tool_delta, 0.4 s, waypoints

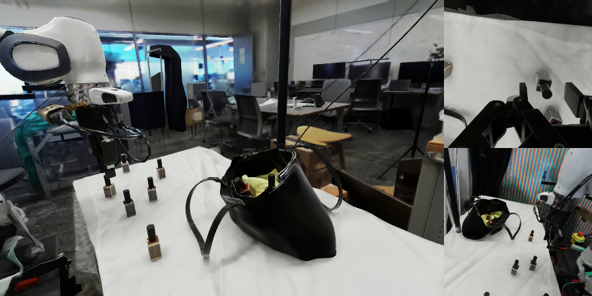R -305 228 527, 1 100 -3, -68 3 74, 46. Camera 389, -1 32 95, 100 5 0

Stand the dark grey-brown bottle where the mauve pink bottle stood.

R513504505496498498499
